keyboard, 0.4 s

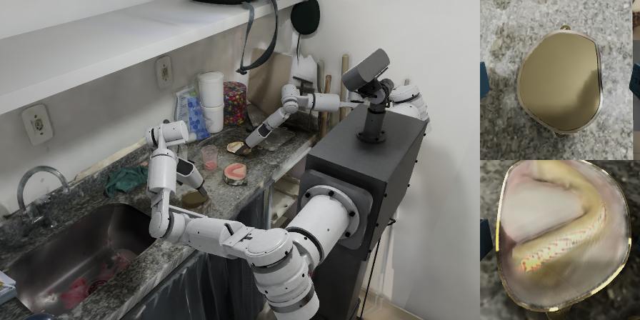R 18 918 1447, -56 76 32, 48 -2 88, 94. L -165 833 1050, 24 88 41, 83 4 -56, 94. Camera 948, 0 56 83, 100 0 0

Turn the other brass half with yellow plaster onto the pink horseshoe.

R> a4 w5 q1
